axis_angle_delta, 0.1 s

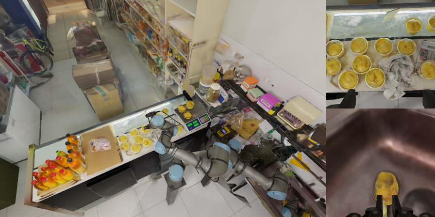R -630 -726 -352, 42 -57 -71, -81 -59 -1, 15. L 373 364 425, 48 1 -88, 1 -100 -1, 88. Camera -321 567 1529, 58 -26 -77, -41 -91 0

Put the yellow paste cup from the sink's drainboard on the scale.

right position: 1.3 2.6 2.0; rotation: 0.71 -0.48 -0.52 10.8
